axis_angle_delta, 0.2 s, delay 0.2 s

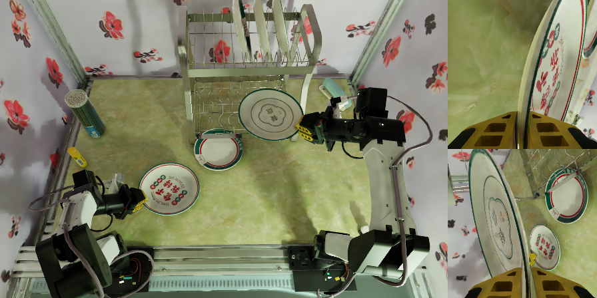R 282 -211 301, 43 76 -49, -25 -42 -87, 5. L 176 245 55, 36 -67 -65, 37 -54 76, 7. Camera -171 0 951, 51 -1 -86, -1 -100 1

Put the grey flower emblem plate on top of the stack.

right position: 0.1 0.0 -0.1; rotation: 0.15 0.99 0.00 0.3; gripper: 0.0
left position: 1.2 -0.5 0.5; rotation: -0.46 -0.88 -0.08 5.2; gripper: 0.0
